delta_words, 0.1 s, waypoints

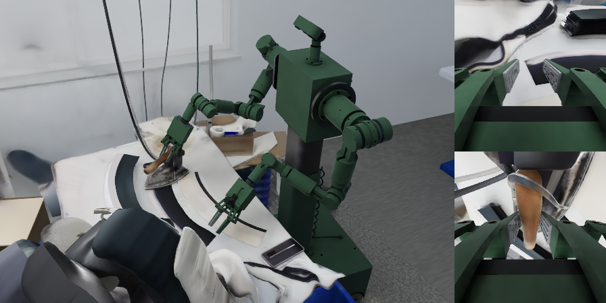R -293 1201 1708, -47 88 -4, 74 37 -56, 33. L -47 1247 1290, -62 64 -45, -59 0 81, 44. Camera 1316, 0 56 83, 100 0 0

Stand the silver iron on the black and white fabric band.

R up 1 tipaway 0 close 33 L right 0 open 1
